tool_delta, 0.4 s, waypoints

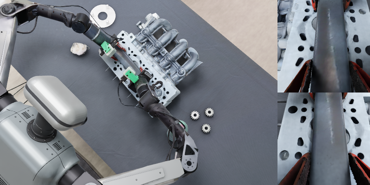R 3 1277 434, -20 65 73, 70 -43 57, 50. L -79 1278 534, 68 64 -35, -69 42 -58, 50. Camera 1424, 1 96 26, 100 -1 0

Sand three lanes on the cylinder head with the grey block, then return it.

R479499482500500500459 L517503520499500499458
